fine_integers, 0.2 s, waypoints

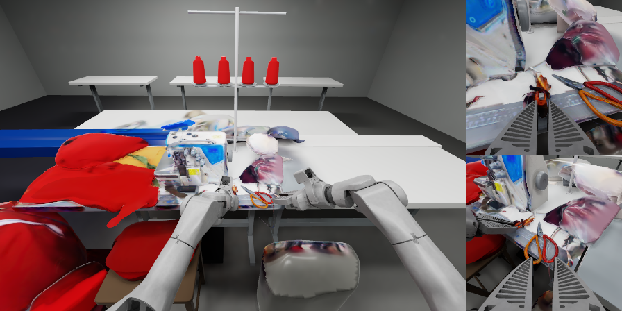R 605 -178 82, 60 44 -67, 59 -81 0, 38. L 672 18 19, 75 -17 -64, -22 -98 0, 19. Base. Camera 48 24 651, 84 -2 -54, -1 -100 1
60450,-17758,8183,-25273,-8256,-11223,3791,67162,1750,1892,27502,-3091,12811,1888,0,0,0

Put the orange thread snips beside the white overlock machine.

60458,-17751,8175,-25258,-8272,-11227,3918,67204,1755,1935,27503,-3090,12813,3794,-2,-2,6
